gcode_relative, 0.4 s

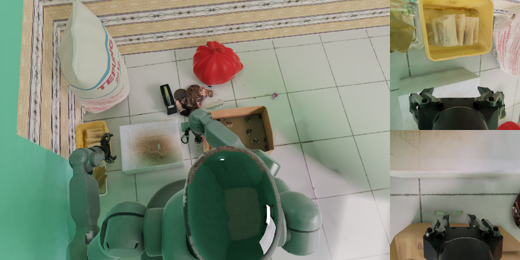R 439 20 35, 0 2 -100, 99 14 1, 38. L 373 418 169, 43 -16 -89, 90 11 42, 97. Camera 12 58 1509, 31 -2 -95, -2 -100 2

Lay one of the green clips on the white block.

T1 G91 G1 X-0.7 Y-0.4 Z-14.8 A0.0 B0.0 C0.0 S37.9
